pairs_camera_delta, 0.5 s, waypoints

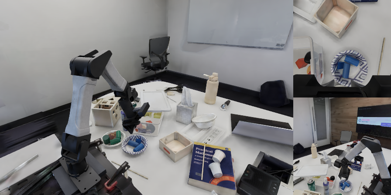R -79 178 884, 40 84 35, -32 49 -81, 45. Camera 663, -4 -90 -44

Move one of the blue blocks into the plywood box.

position x=-17 y=+26 z=+12 rotation rx=-0.8 ry=+5.7 rz=+1.9 grip=-1
